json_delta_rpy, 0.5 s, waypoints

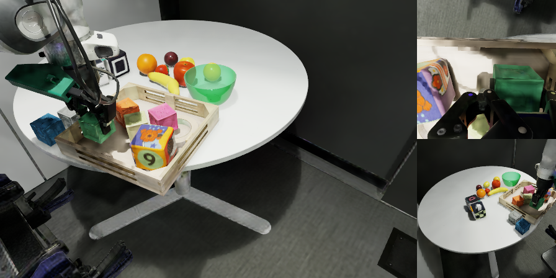R 412 104 78, -2 1 -100, -27 96 2, 48. Camera 220 -417 475, 55 50 -67, 66 -75 -2

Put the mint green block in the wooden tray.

{"arm": {"position": {"x": 1.7, "y": 0.8, "z": -37.1}, "rotation": {"roll": -0.7, "pitch": -0.3, "yaw": -0.5}, "grip": 0.09}}
